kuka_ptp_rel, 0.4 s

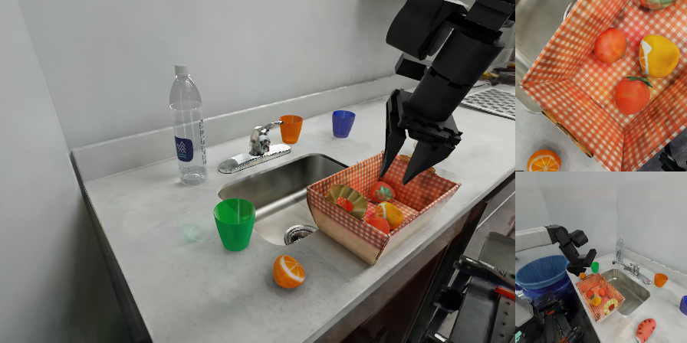R joints 9 82 83 -73 3 59, 274 71 190, 32 -1 -95, -73 -64 -24, 33. Camera 87 469 418, 69 -51 -50, -59 -81 1

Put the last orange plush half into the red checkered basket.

PTP_REL {A1 11.25, A2 9.15, A3 9.38, A4 -0.23, A5 4.77, A6 -5.26}
GRIP(32.4)
